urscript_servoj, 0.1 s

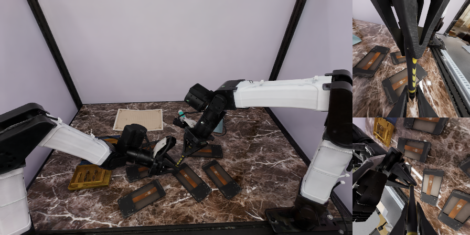R joints 52 98 78 -52 -27 18, 200 -68 153, -15 51 -85, 51 -69 -51, 15. L joints -52 111 51 26 43 11, 190 -27 89, -16 -90 -41, -97 7 22, 12. Camera -183 1 622, 77 -7 -63, -10 -99 -1
servoj([0.9059, 1.7168, 1.3640, -0.9080, -0.4643, 0.3148]) # right
rq_move(214) # right
servoj([-0.9010, 1.9290, 0.8828, 0.4579, 0.7449, 0.1906]) # left
rq_move(223) # left

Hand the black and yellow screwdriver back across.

servoj([0.9054, 1.7127, 1.3627, -0.9116, -0.4645, 0.3143]) # right
rq_move(255) # right
rq_move(167) # left
